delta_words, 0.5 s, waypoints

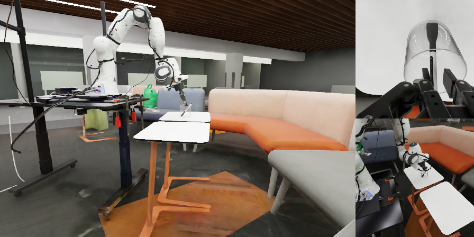R 59 162 1411, 33 94 -2, 3 1 100, 25. Camera 256, 0 19 98, 100 0 0

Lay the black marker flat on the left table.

R right 10 down 26 near 1 tipright 1 close 1
